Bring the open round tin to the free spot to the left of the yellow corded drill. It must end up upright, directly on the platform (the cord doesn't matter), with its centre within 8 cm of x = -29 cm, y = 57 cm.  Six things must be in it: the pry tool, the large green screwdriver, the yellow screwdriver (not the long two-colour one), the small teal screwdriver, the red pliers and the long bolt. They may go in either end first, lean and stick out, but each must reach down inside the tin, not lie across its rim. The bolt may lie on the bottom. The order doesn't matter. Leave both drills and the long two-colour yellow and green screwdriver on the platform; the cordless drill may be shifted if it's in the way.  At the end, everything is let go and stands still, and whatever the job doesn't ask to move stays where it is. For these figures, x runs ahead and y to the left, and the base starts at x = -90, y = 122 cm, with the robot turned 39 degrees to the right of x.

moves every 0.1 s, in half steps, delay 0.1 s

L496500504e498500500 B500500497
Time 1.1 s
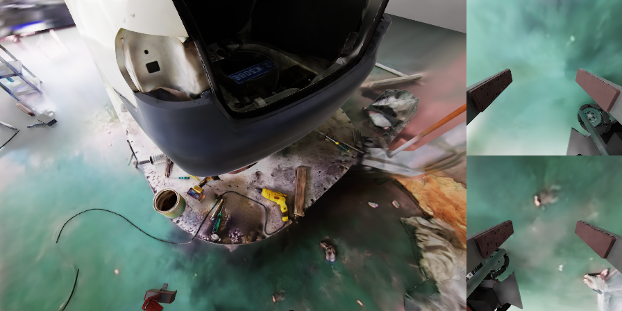C557 R593856171498600503600502497094e621828133 L393853201502600502600499492094e386827158 E500512

L487502515504498504500e488500499
L473498529510496507500e476498499
L456496544516494509500e466494500
L439490559521492513500e456490500
L422480572525492517500e446484501
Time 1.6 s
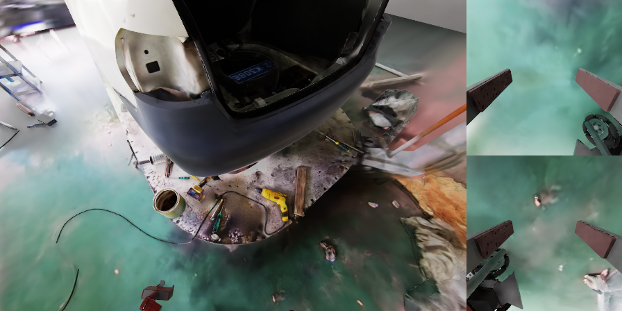C557 R593856171498600503600502497094e621828133 L386851209495599512600505496094e380825158 E500512

L406470581529494521500e438480499
L390456588533494526500e430474498
L376440592536494530500e424468496
L365420593538496534500e419462492
L358402589538498540500e417456488
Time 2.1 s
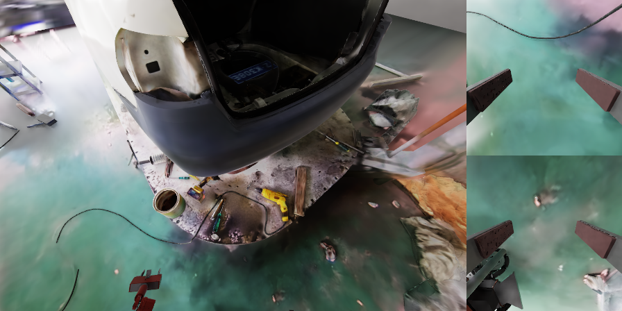C557 R593856171498600503600502497094e621828133 L357838232472587540596528508094e362818157 E500512

L356382583538500544500e415450482
L356358575538504548500e413442476
L361338565537506554500e414438470
L372322552535510558500e416432464
L390314540531512561500e420426458
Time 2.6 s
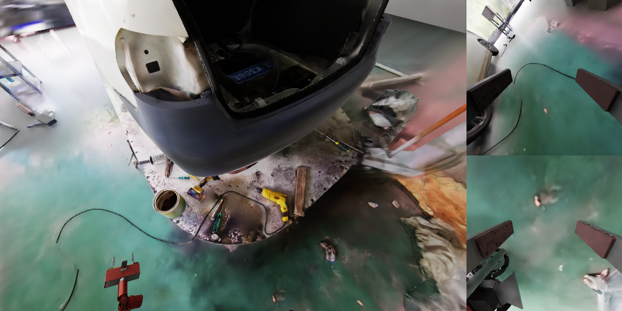C557 R593856171498600503600502497094e621828133 L319799253442546567575562522094e340803152 E500512

L407312527525514563500e426422454
L427312516519516567500e433418447
L448322505513516567500e441416443
L468336496505514568500e449414441
L484354491499514568500e457414438
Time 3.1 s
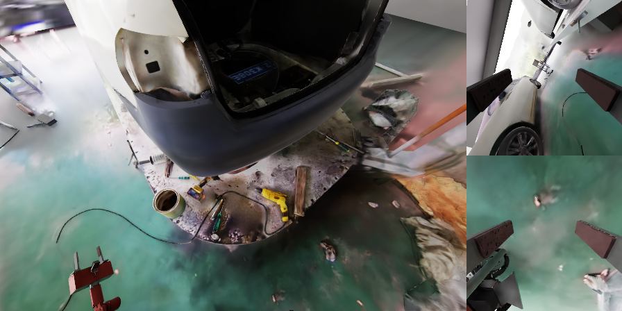C557 R593856171498600503600502497094e621828133 L300749258441494580531590530094e322782139 E500512

L493376486495514566500e465416434
L501400482489514563500e472420431
L505424480483512559500e481424433
L505446480481508555500e489426436
L501466478479506551500e495430438
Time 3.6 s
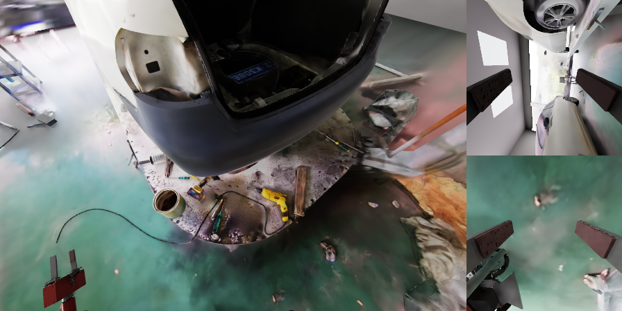C557 R593856171498600503600502497094e621828133 L300719253463471588478595522094e315761121 E500512

L497478474476504545500e499438440
L491490472476502539500e503446444
L489498473478502533500e507450450
L487516479475500529500e510456457
L485516477479500523500e508466464
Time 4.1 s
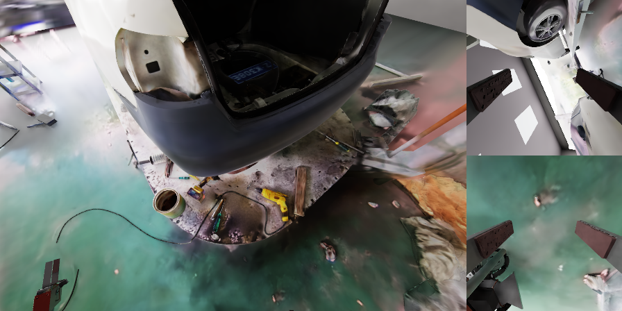C557 R593856171498600503600502497094e621828133 L299714246475478594443582505094e315746107 E500512

L485514481483500517500e506474470
L487512485487498513500e507480480
L492510492492498506500e503488488
L496508498e502496496
L500508502
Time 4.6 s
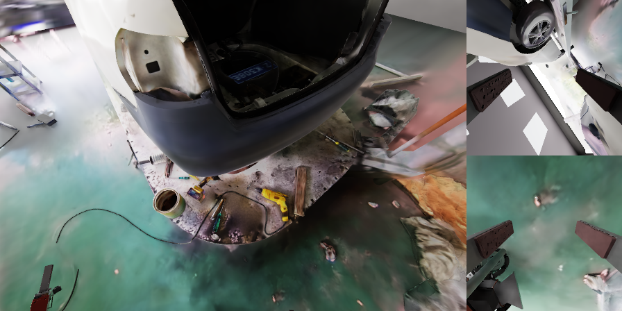C557 R593856171498600503600502497094e621828133 L297715242477485596434575495094e316740101 E500512

L500508502
L498508502
L498506502
L500504502
L500504500
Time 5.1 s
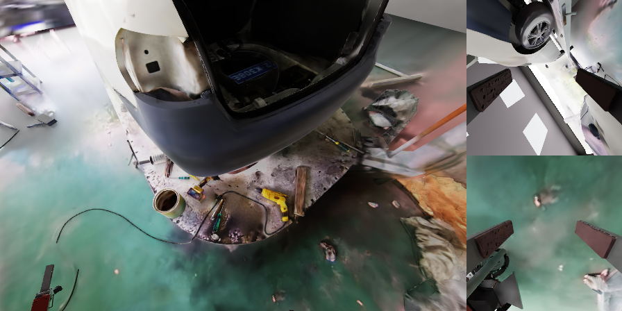C557 R593856171498600503600502497094e621828134 L297716242477486596434575495094e316740101 E500512

hold
hold
B505500499
B510500498
B515500498
B518499497
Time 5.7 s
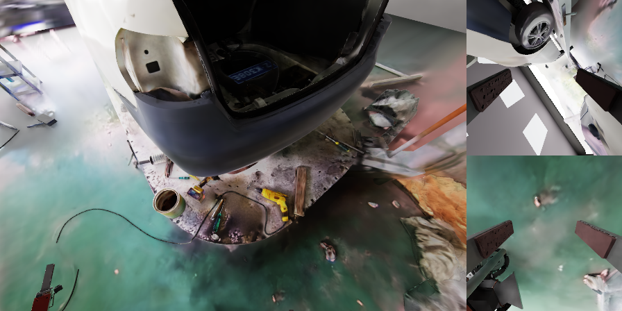C557 R593856172498600503600502497094e621828134 L297716243477486596434575495094e317740102 E500512

B518499497
B518499497
B518499497
B518499497
B519499497
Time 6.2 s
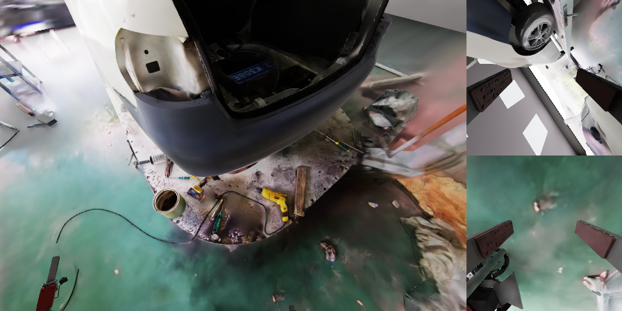C557 R594856177498600503600502496094e622828139 L298716251477486596434575495094e317740109 E500512

B519498497
B519498497
B519498497
B518498497
B518499497
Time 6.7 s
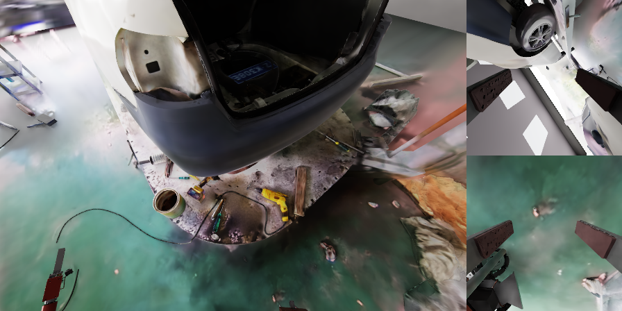C557 R595856183498600503600502495094e623828144 L300716258478486597434575496094e318740117 E500512

B518499497
B518499497
B519499497
B519498497
B519498497
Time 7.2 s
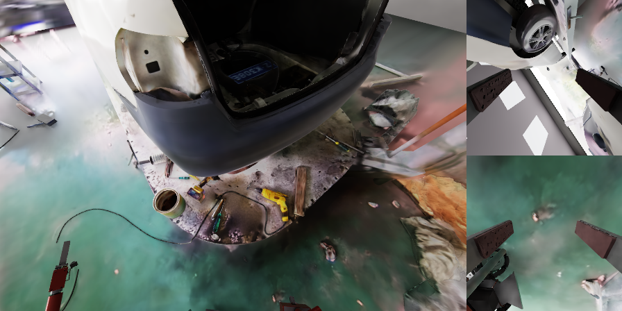C557 R596856188498600503600502494094e624828149 L302716266479486597434575496094e319740124 E500512

B518498497
B518498497
B518499497
B518499497
B519499497
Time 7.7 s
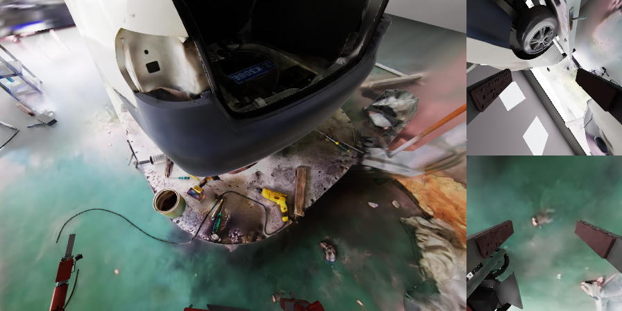C557 R598856193498600503600502494094e625828154 L304716273480486597434575497094e320740131 E500512

B519498497
B519498497
B519498497
B518498497
B518499497
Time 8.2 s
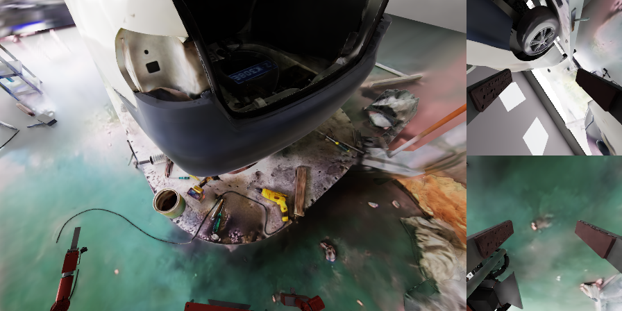C557 R599856198498600503600502493094e626828159 L306716281480486597434575497094e321740139 E500512

B518499497
B518499497
B519498497
B519498497
B519498497
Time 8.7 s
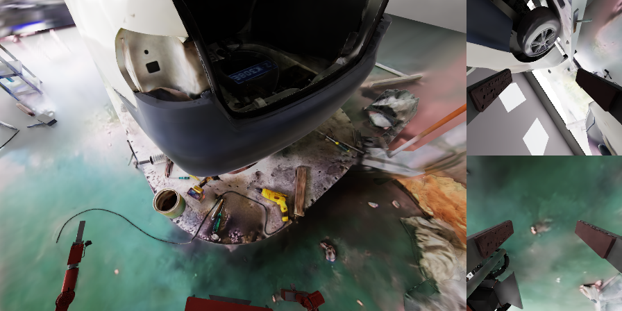C557 R601856203498600503600502492094e627828164 L308716288481486597433575498094e322740146 E500512

B519499497
B518499497
B518499497
B518498497
B518498497
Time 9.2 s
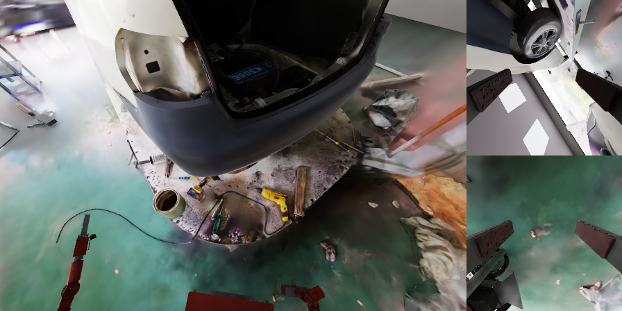C557 R602856209498600503600502491094e629828169 L310716296482486597433575498094e323740153 E500512

B519498497
B519498497
B519499497
B519499497
B518499497
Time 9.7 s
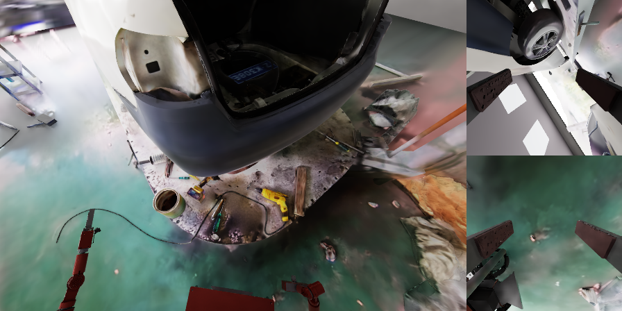C557 R604856214498600503600502490094e630828174 L313716303483486597433575499094e324740161 E500512

B518498497
B518498497
B518498497
B519499497
B519499497
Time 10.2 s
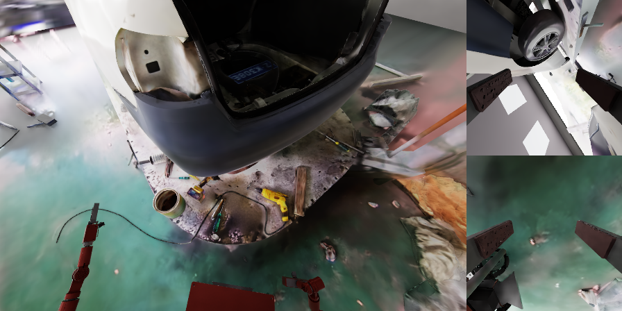C557 R605856219498600503599502490094e631828179 L315716310483486598433575499094e325740168 E500512

B519499497
B518498497
B518498497
B518498497
B518499497
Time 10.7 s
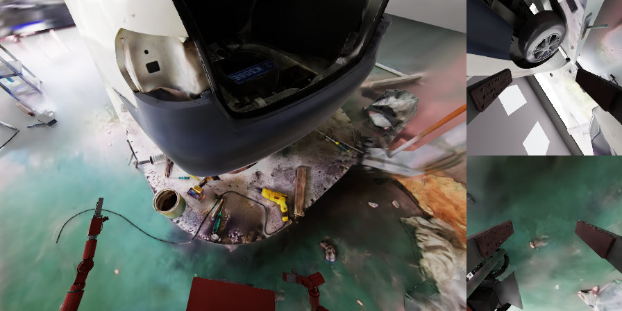C557 R607856224498600503599502489094e632828184 L317716318484486598433575500094e326740175 E500512

B519499497
B519499497
B519498497
B519498497
B518498497
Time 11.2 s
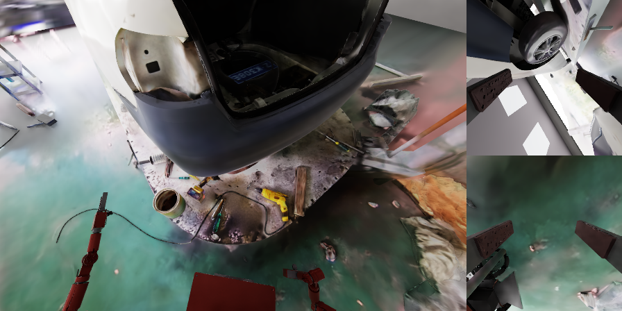C557 R609856229498600503599502488094e634828189 L320716325485486598433575500094e327740183 E500512

B518498497
B518499497
B518499497
B519499497
B519498497
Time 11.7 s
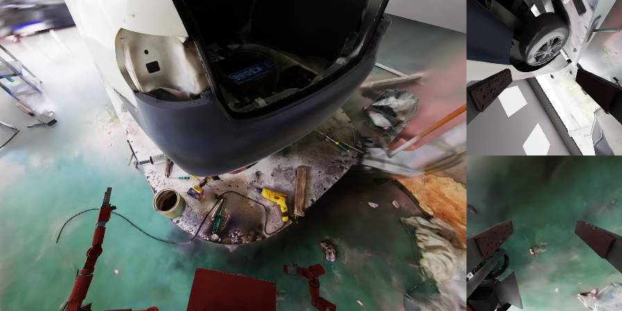C557 R610856234498600503599502487094e635828194 L322716332486486598433575501094e329740190 E500512

B519498497
B519498496
B518499497
B518499497
B518499497
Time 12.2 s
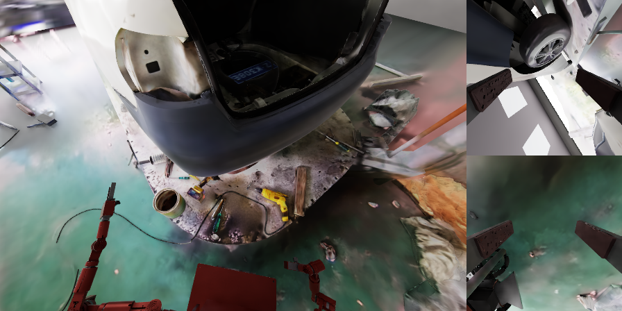C557 R612856240498600503599502487094e637828199 L325716340486486598433575501094e330740197 E500512

B518498497
B519498497
B519498497
B519499497
B519499497
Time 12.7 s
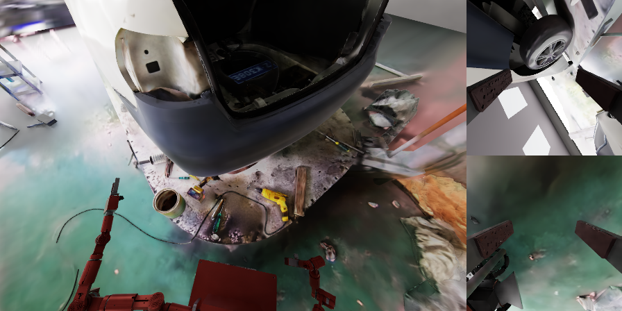C557 R614856245498600503599502486094e638828204 L327716347487486598433575502094e332740204 E500512

B518499497
B518498497
B518498497
B519498497
B519499497
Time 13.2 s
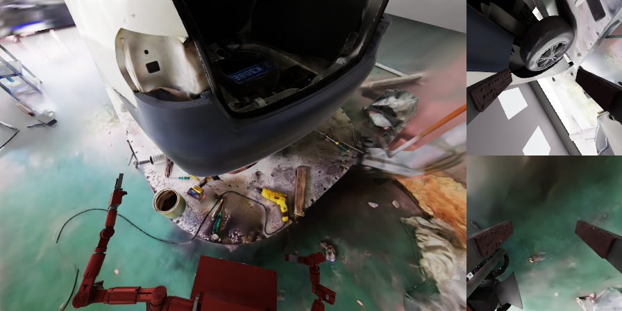C557 R616856250498600503599502485094e640828209 L330716354488486598433575502094e333740212 E500512

B519499496
B518499497
B518498497
B518498497
B519498497
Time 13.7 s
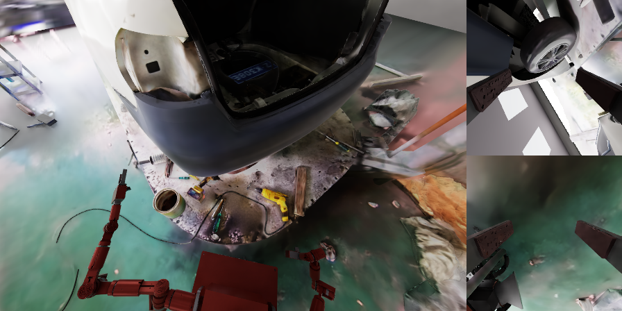C557 R618856255498600503599502484094e641828214 L333716362489486598434575503094e335740219 E500512

B519499497
B519499497
B519499497
B518498497
B518498497
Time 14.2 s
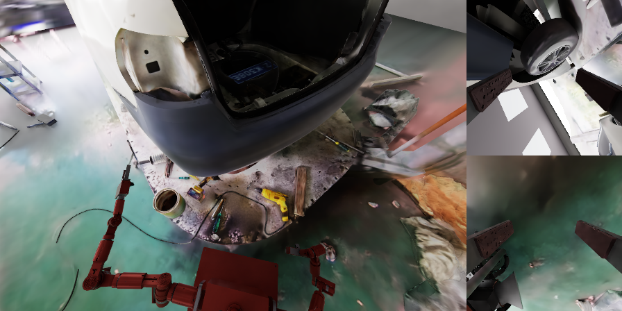C557 R620856260498600503599502484094e643828219 L335716369489486598434575503094e337740226 E500512

B518498497
B518499497
B519499497
B519499497
B519499497
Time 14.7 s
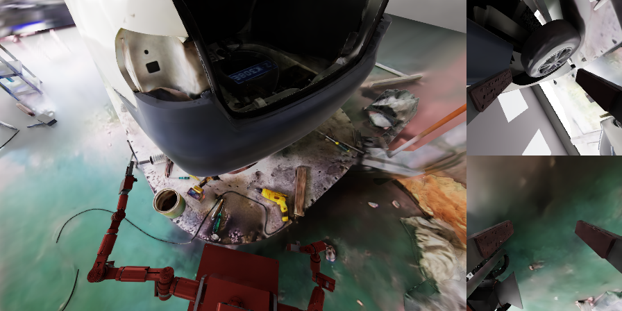C557 R622856265498600503598502483094e644828224 L338716376490486599434575504094e338740233 E500512

B519498497
B518498497
B518498497
B518499497
B519499497
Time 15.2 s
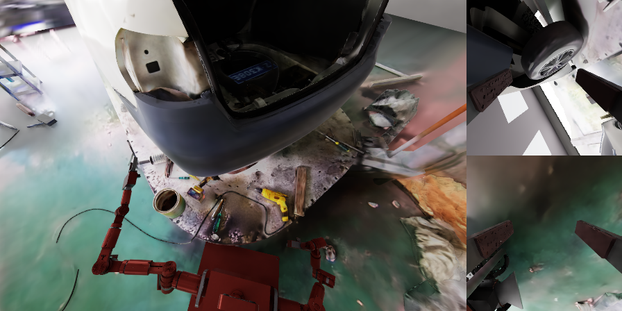C557 R624856270498600503598502482094e646828229 L341716383491486599434575504094e340740241 E500512

B519499497
B519498497
B519498497
B518498497
B518499497
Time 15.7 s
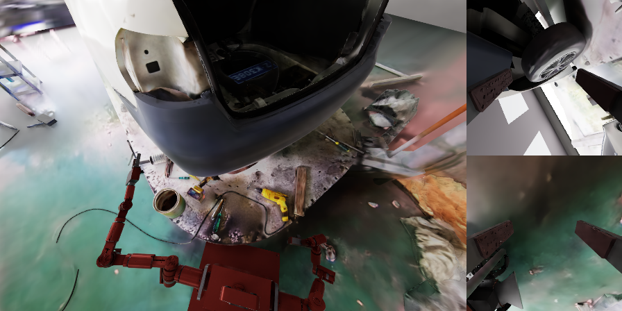C557 R626856275498600503598502481094e648828233 L344716391492486599434575505094e342740248 E500512

B513499498
B509499498
hold
hold
hold
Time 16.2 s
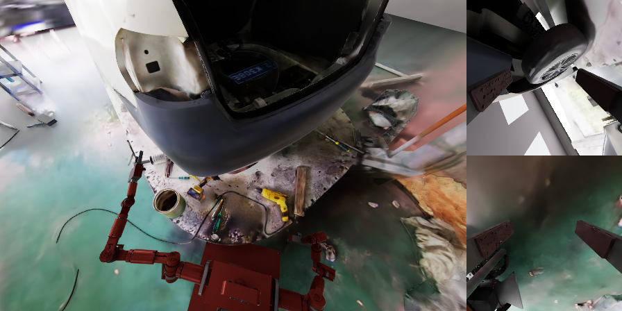C557 R627856278498600503598502481094e649828236 L346716395492486599434575505094e343740252 E502513

hold
hold
E640562
E640562
E596525
E528502
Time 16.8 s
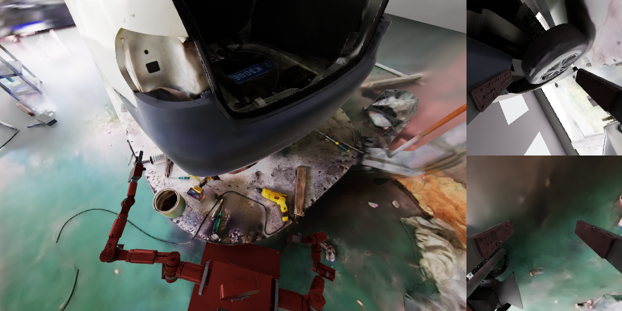C557 R627856278498600503598502481094e649828236 L346716395492486599434575505094e343740253 E523524

hold
hold
L502500501e500502500
L507496498498504501500e501500498
L516494496497508503500e502496494
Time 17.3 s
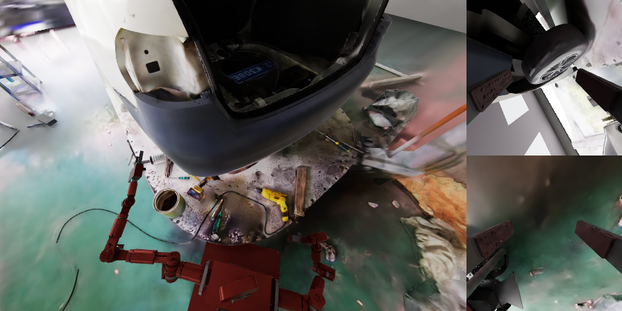C557 R627856278498600503598502481094e649828236 L346717395493487599433574505094e343740252 E528524

L523490494496510505500e502494492
L530490490493510509500e503490490
L537488486491512510500e506484487
L545490481488516511500e506482487
L548492476486518513500e506482485
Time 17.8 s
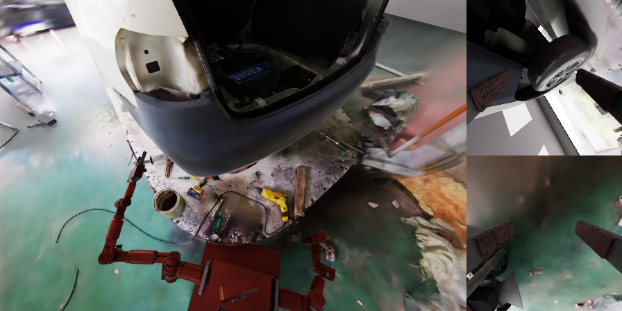C557 R627856278498600503598502481094e649828236 L354714392504493600430571508094e344737250 E528524

L551494473484518512500e508480486
L553498465483516516500e511478484
L555504459481516517500e511478484
L552508455478518519500e512476487
L552514448475516522500e515474485
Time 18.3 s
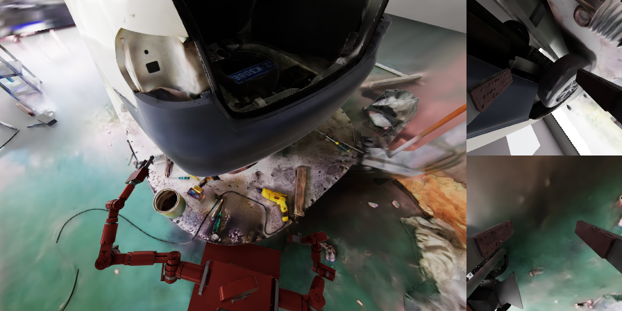C557 R627856278498600503598502481094e649828236 L368714383520511597422562509094e346732246 E528524

L549518443473514522500e515474485
L545524438473514523500e516474488
L540526430473512523500e516474486
L533528426471510523500e518474488
L526530422468508524500e519474491
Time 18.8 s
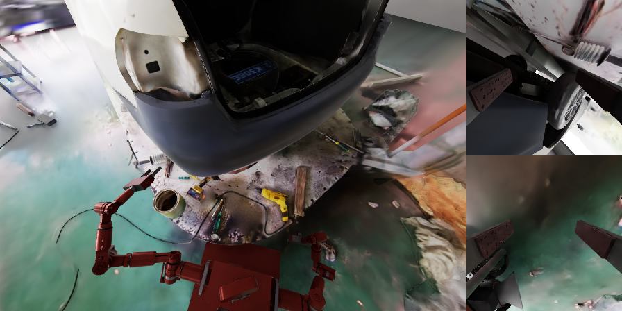C557 R627856278498600503598502481094e649828236 L380720367525540588411546504094e350725242 E528524

L522528421470506525500e519474493
L517528418471504523500e519474491
L511526418471502521500e519476493
L506522419473500522500e519478497
L504518420473498522500e519478497
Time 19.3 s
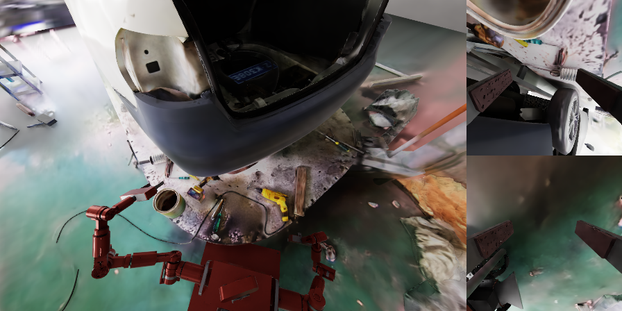C557 R627856278498600503598502481094e649828236 L383728345515568572404526496094e356718240 E528524

L501514423476498520500e519480499
L499512429478498519500e517482499
L498510435479498517500e516484501
L498508441482498514500e515486500
L500504450486498513500e511490499
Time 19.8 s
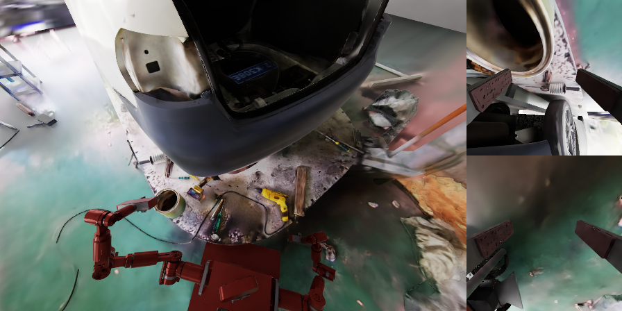C557 R627856278498600503598502481094e649828236 L382731326500583556401508488094e360713240 E528524

L501502459489500509500e510492501
L502502471492500506500e506494502
L500502485495500503500e504496501
L502500494e502498501
L504500499
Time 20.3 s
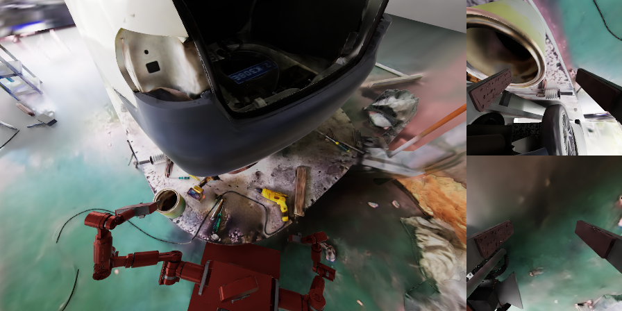C557 R627856278498600503598502481094e649828236 L382732318493587549401501485094e362712239 E528524

L504502499
L502502499
hold
L505510505498502501460
L507520510498502501460
L507524512498502501471
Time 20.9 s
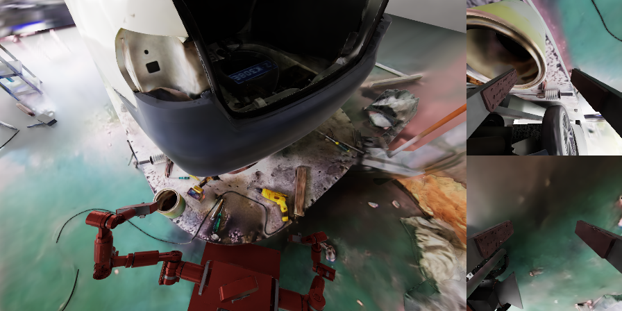C557 R627856278498600503598502481094e649828236 L382733318493587548401500486069e362712240 E528524

L505524512498502499489
L503524511498502499494
L503526511498502501500
L503524511
L503524511
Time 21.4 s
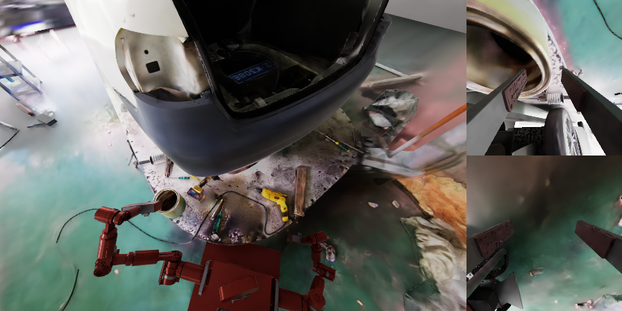C557 R627856278498600503598502481094e649828236 L384739321493588547401499488050e360714242 E528524

L501524511
L499524512
L499520510
L500518508
L498514508
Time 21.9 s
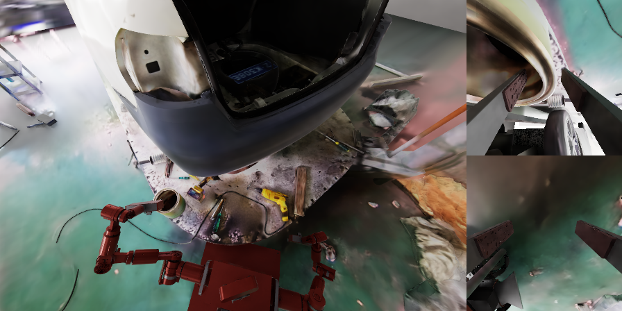C557 R627856278498600503598502481094e649828236 L383745324493588547401499488050e358716244 E528524

L498512506
L499506502498500499460
L500502500498500499460
L502502501500500500467
L502500501500500500483
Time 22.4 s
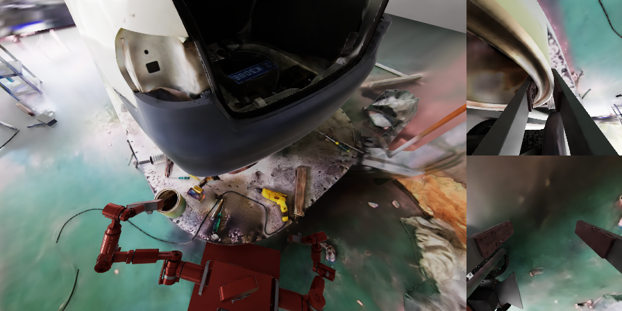C557 R627856278498600503598502481094e649828236 L383747325493588546401499487018e357717245 E528524

L501500498500502500483
L501502498500502500483
L500494500
L499484502
L500478500
L501476498
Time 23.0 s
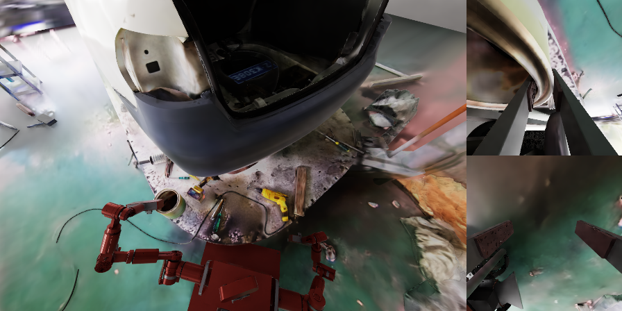C557 R627856278498600503598502481094e649828236 L383745325493589545401498488017e358716245 E528524

L501474496501502498490
L504476493501506498490
L505476489501508498490
L506476487501510498490
L504478485502512499490
